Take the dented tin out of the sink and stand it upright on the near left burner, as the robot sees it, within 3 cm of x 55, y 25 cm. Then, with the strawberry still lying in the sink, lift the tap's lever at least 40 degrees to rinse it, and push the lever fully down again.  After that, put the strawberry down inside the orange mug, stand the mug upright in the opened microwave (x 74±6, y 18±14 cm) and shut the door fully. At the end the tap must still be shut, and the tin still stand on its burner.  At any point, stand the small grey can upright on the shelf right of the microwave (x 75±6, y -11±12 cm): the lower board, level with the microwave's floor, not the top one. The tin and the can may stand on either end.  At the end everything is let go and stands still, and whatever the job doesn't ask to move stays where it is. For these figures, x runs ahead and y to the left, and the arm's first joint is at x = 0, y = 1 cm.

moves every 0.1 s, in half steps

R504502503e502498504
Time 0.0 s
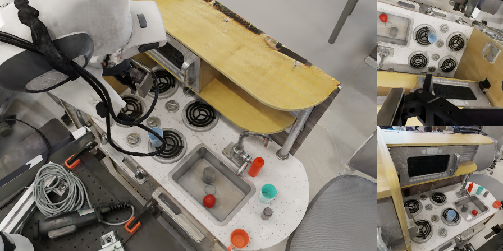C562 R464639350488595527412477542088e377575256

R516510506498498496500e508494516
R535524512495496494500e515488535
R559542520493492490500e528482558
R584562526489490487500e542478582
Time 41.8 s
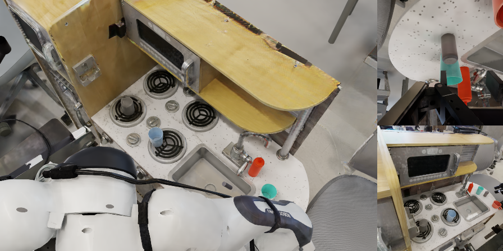C562 R555762317505577564401495514055e467629281

R532518516507496488500
R526514512506498490500
R521514507505498491500
R519514506505498491500
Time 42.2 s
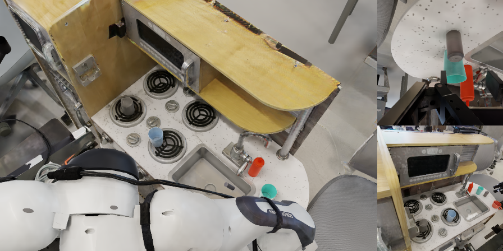C562 R557762318506576565401497512055e468631282

R514514506504500494500
R509512505
R505508502
hold
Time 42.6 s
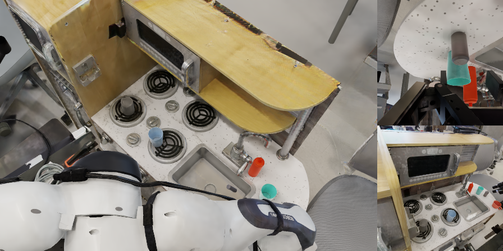C562 R559764319508574566401500512055e468634282

hold
R500494500
R497496499
R496496500
R496496500
R496498500
R496498500
R496498500
R496498500
R497508504
R497516508
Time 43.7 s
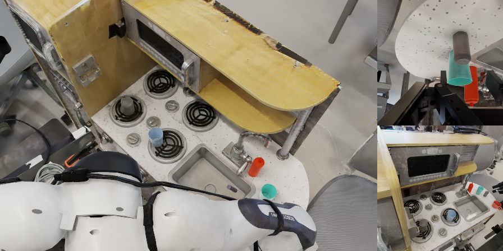C562 R559764319508574566401500512055e469635282

R499538516
R500554522
R505562524
R513550518
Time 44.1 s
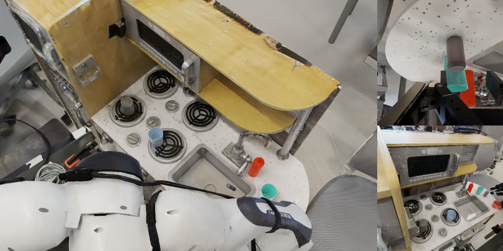C562 R557769322506574567401498511055e469638283

R519544515
R522538514
R523536511
R523536511
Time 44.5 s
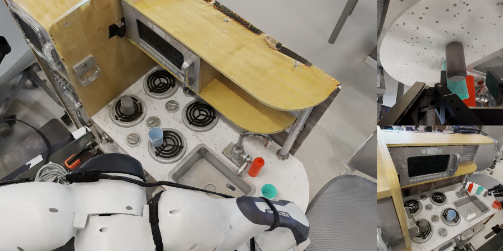C562 R557773324505574567401498511055e470642284

R523534511
R522534509
R520532510498504496500
R520532510498504496500
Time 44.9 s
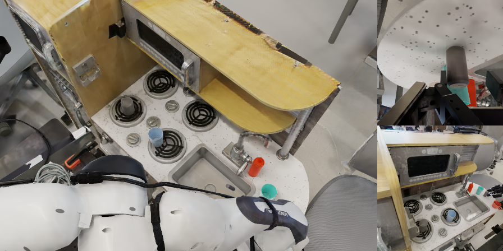C562 R557776325505574567401498510055e470644285

R521528507498504496500
R520522504498504496500
R521518501498506496500
R518514500498506496500
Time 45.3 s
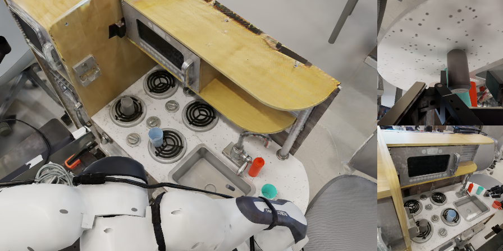C562 R558777326505574567400498510055e470647285

R518512500498506496500
R518512500498506496500
R515512499
R511508499
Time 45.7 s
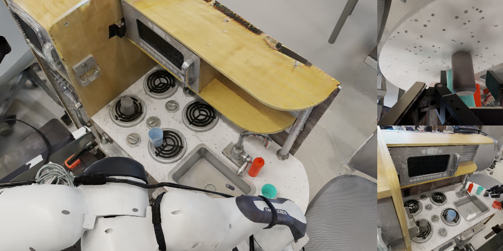C562 R559779327507575566401500511055e470648285

R506506499
R504500498
hold
hold
